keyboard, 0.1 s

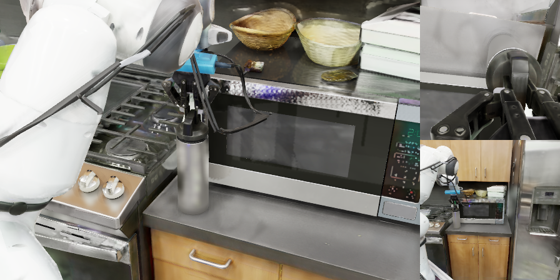R -40 533 1098, 1 100 -1, -96 1 27, 19. Camera 780, 0 47 88, 100 0 0

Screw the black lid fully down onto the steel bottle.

> f1 x19
